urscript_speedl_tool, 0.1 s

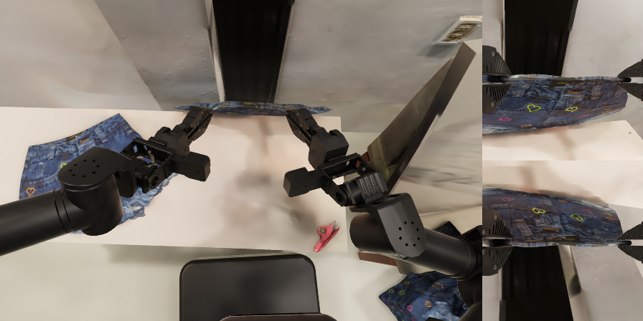R 129 688 301, -38 48 79, 0 -85 52, 9. L -88 689 305, 41 48 77, -1 85 -52, 9. Camera 913, 0 97 26, 100 0 0

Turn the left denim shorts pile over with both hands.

speedl(in_tool([0.043, -0.182, -0.098, -0.08, -0.03, -0.02]), a=5) # right
rq_move(255) # right
speedl(in_tool([0.046, 0.191, -0.094, 0.00, 0.00, 0.00]), a=5) # left
rq_move(255) # left
